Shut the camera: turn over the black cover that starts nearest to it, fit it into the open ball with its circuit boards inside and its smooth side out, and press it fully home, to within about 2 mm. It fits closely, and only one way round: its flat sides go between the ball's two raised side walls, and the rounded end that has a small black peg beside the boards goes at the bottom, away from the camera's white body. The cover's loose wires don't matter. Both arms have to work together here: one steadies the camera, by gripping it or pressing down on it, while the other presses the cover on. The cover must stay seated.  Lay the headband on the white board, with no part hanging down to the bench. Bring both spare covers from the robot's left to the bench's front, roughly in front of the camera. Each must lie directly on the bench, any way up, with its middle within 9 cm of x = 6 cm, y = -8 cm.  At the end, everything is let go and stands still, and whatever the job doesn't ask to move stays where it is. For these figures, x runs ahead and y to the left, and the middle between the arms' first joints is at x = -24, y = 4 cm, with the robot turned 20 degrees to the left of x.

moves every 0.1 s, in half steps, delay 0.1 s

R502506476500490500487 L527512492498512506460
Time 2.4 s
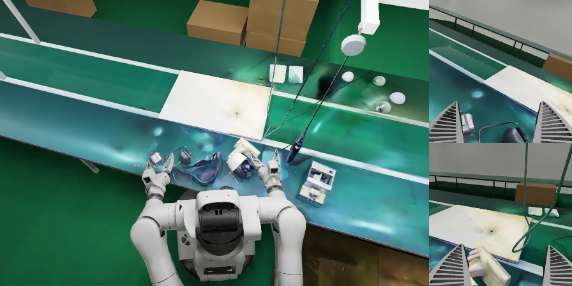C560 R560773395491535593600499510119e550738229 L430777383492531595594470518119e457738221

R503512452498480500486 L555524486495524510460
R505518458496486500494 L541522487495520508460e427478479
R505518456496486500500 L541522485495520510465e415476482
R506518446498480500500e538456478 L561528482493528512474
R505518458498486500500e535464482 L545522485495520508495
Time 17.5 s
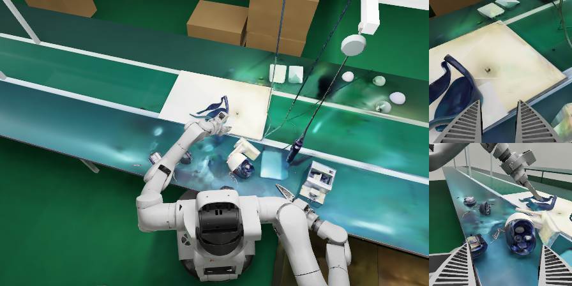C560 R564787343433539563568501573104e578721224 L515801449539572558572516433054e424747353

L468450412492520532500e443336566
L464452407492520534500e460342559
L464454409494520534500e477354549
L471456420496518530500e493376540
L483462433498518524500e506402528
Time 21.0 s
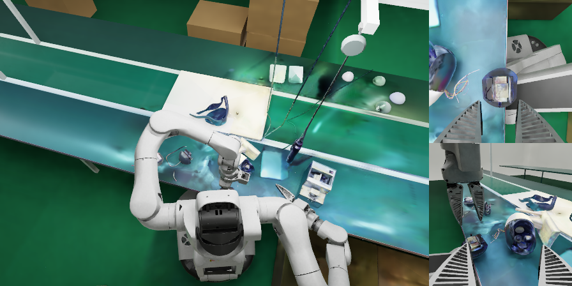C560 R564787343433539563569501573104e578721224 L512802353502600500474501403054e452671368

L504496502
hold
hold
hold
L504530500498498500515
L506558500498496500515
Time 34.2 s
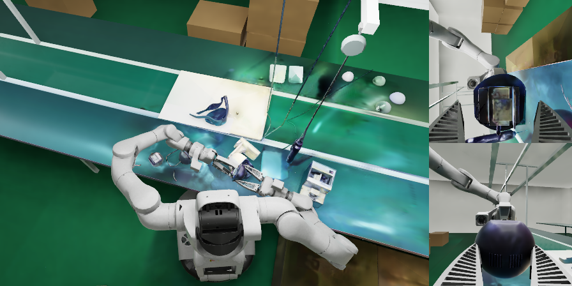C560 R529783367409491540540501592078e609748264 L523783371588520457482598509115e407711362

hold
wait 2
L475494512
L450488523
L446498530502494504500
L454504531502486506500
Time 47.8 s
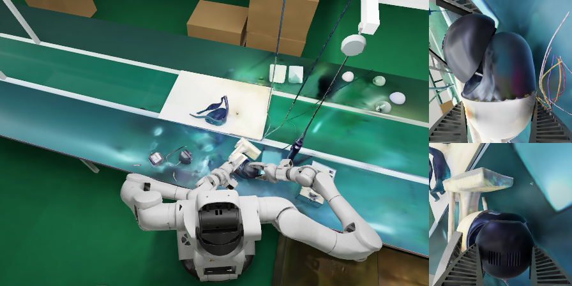C560 R552813383439570537546569444076e622732271 L528815397549559564443577472104e412749347

R502502496
R502502496
hold
hold
hold
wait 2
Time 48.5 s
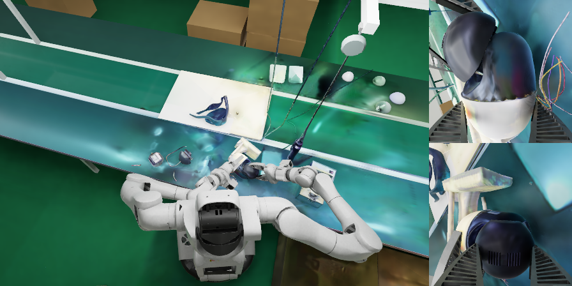C560 R552813382440571537546569444076e622732271 L528815397549559564443577472104e412749347

hold
R500502500500500502500
R500504500498500504500
R498504500
R496502502498498504500
R494500504
R494502504
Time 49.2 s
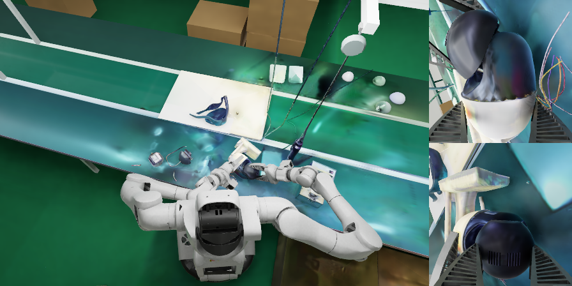C560 R552814382439571536545568443076e622732272 L528815397549559564443577472104e412749347

R494500504
R496502506
R496502506
R498502506
R498500506
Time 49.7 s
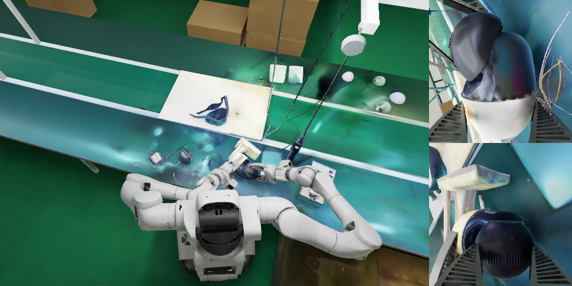C560 R551815382438570535545568443076e623732273 L528815397549559564443577472104e412749347

R498500506
R500500504
R500498504
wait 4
R498500504
R498502504502500502500
R498504502
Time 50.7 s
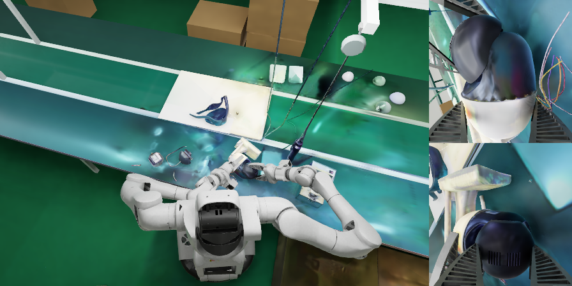C560 R551815383438570536545569443076e623732273 L528815397549559564443577472104e412749347

R498504502
R498504502
R496504502
R496506502
R496506502
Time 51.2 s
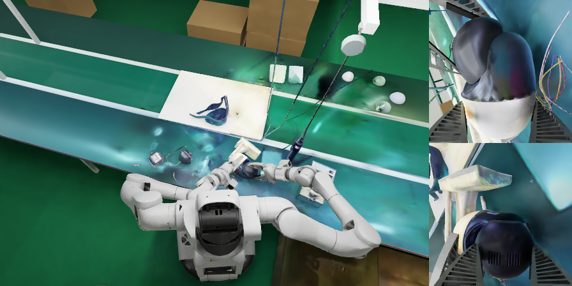C560 R551815383437569536544570443076e623732274 L528815397549559564443577472104e412749347

R500500500
R500500500
hold
hold
hold
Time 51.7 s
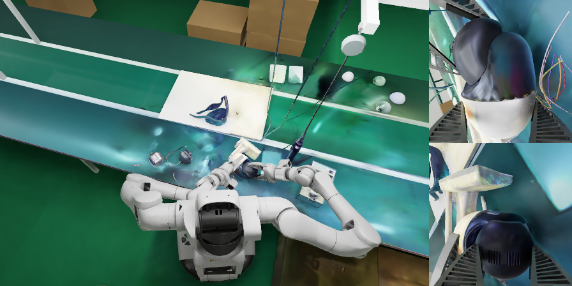C560 R550815384437569536544570443076e623732274 L528815397549559564443577472104e412749347

hold
R498502498
R498504498
R498504498
hold
R496502500
R496502500
hold
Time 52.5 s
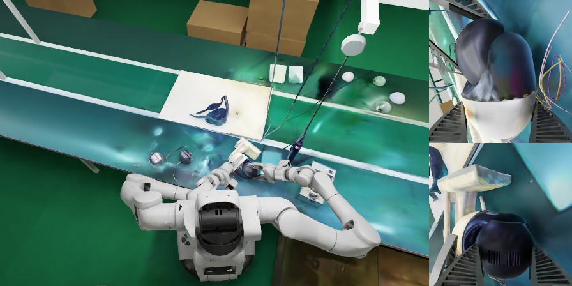C560 R550816384438569536544569443076e623732274 L528815397549559564443577472104e412749347

R498500500
R498502500
hold
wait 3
R498502500
R498502500500502498500
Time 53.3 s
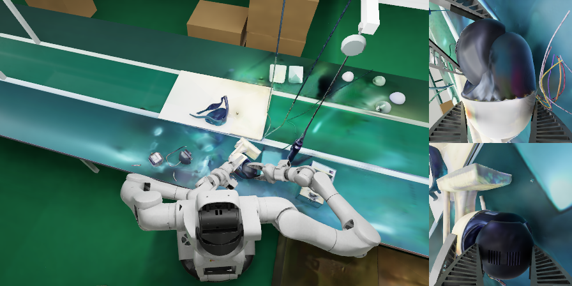C560 R550816384438569536544569443076e623732274 L528815397549559564443577472104e412749347

R498502502
R498502500502502498500
R498504498502502496500
R498504500
R498506498
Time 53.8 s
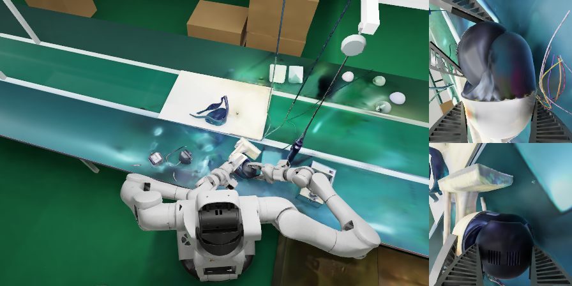C560 R549817384439570538545570444076e622733273 L528815397549559564443577472104e412749347

R498508498
R496506500
R496504500
R498504502
R498504502
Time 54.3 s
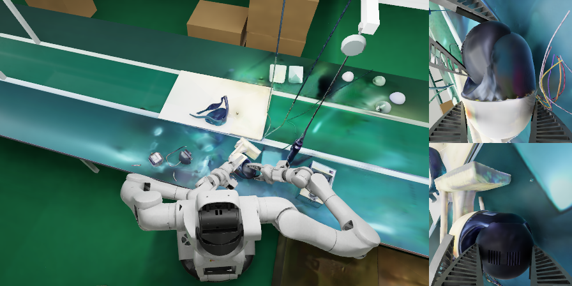C560 R549818384440570538545569443076e622733273 L528815397549559564443577472104e412749347

R498504502
R498504502500500498500
R498504504
R498504502
hold
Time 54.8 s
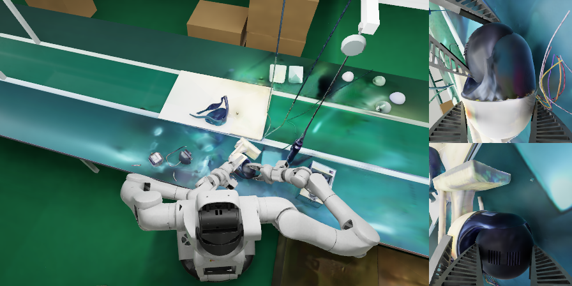C560 R548819384440570538545569444076e622733274 L528815397549559564443577472104e412749347

hold
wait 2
R500502502504500498500
R498502502506500496500
R498502502504500496500
hold
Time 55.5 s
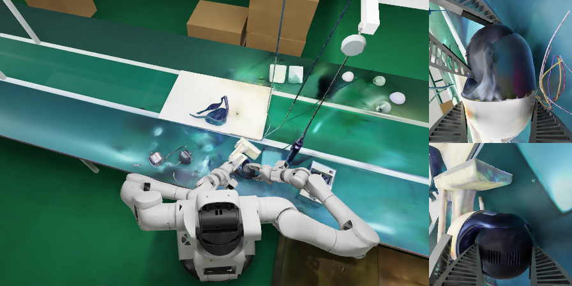C560 R548819385441570539547570445076e622733273 L528815397549559564443577472104e412749347

R500502502502500498500
R500504502
R498504502
hold
R500502502502498500500
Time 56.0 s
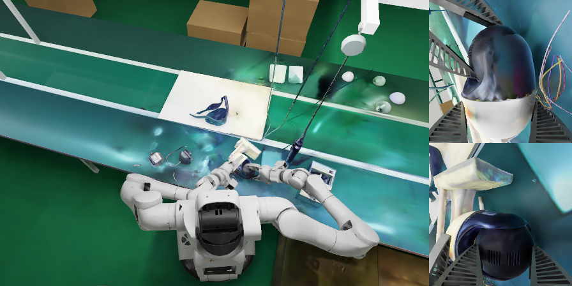C560 R547820385441571540547570446076e622733273 L528815397549559564443577472104e412749347

R498502502
R498504502
R498504502
hold
hold
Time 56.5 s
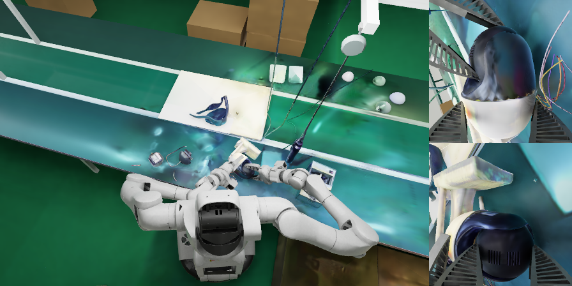C560 R547820385441570540548570447076e622733274 L528815397549559564443577472104e412749347

hold
hold
R500502502502500498514
R500502502502500498512
R498500500500500500507
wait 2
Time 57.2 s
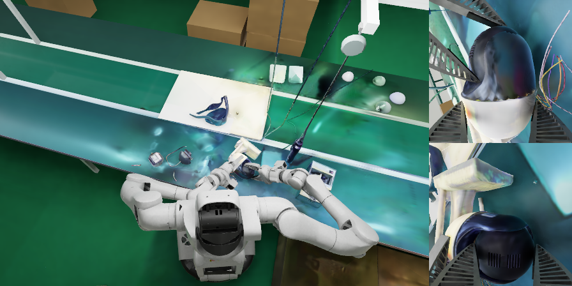C560 R547821385442571540548570447086e622733273 L528815397549559564443577472104e412749347

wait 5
R517478487 L498502498498500500516
R534456474 L498502498498500500516
R530468470 L502498500500500500509
R526478466498500500500 L493470485
R530472468500498498500 L480446473
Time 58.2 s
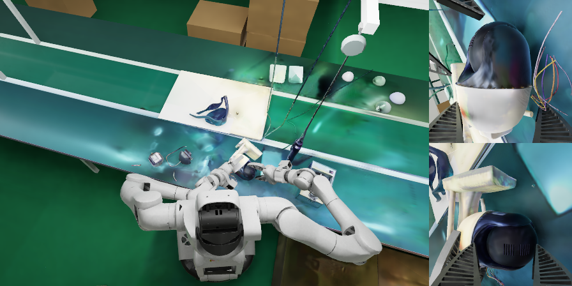C560 R552813382441570541548570448086e621732268 L527816396548561563443576470118e411748347

R535472462 L470436472
R535478454504498498500 L453452491494498506500
R536484448506496496500 L435468508485500511500
R533486452506496494500 L437472516487500511500
R533490452506496494500 L434480524487500513500e446432498
